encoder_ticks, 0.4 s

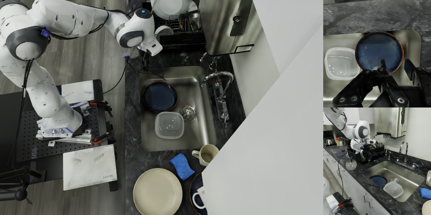R joints 17 -2 1 -133 -2 129 30, 472 151 141, -3 -4 -100, 20 98 -4, 39. Camera 394 -605 1152, 10 44 -89, 98 -20 1
2243,2030,2062,537,2027,3519,2391,39

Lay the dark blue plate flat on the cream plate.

2224,2274,2021,766,2033,3432,2733,38
